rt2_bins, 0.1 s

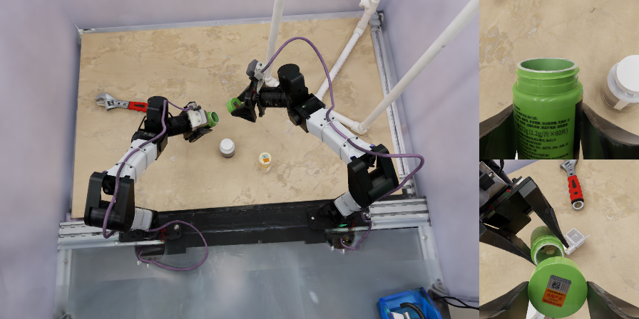R 327 3 215, 22 93 -29, 92 -29 -26, 49. L 318 101 117, 30 -87 -39, -95 -24 -17, 49. Camera -123 19 1215, 27 -1 -96, -6 -100 -1

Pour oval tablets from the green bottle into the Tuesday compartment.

0 128 128 128 128 128 128 239 129 122 132 125 126 128 235
